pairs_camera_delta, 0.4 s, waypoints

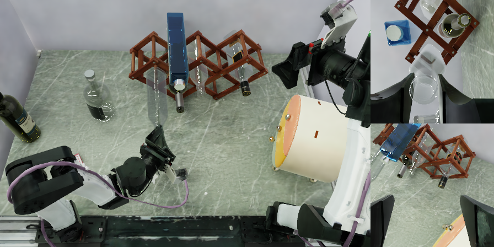R 247 -144 673, -47 -55 69, 88 -40 28, 86. L -77 27 908, 53 -68 51, -17 50 85, 29. Camera 949, 3 -51 -86

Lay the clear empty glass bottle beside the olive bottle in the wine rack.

R: position x=+0 y=+0 z=+0 rotation rx=-0.1 ry=+0.0 rz=+0.0 grip=+1 | L: position x=-5 y=-68 z=+32 rotation rx=-0.5 ry=+2.1 rz=+1.3 grip=-29
